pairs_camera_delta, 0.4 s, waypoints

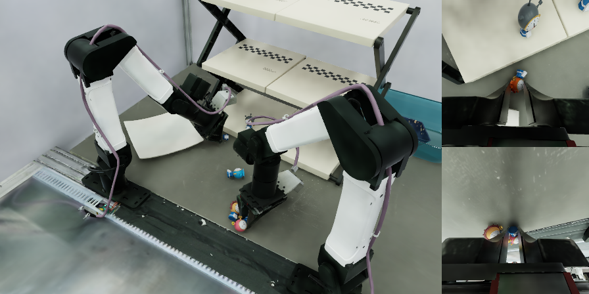R 70 182 841, -1 76 65, 54 55 -63, 21. L -8 -36 1086, 65 28 71, 48 57 -67, 29. Camera 700, 0 -76 -65

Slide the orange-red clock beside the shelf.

R: position x=-1 y=-2 z=+1 rotation rx=+0.2 ry=-0.1 rz=+0.1 grip=-16 | L: position x=+18 y=+25 z=-29 rotation rx=-0.2 ry=+13.8 rz=+11.6 grip=-11
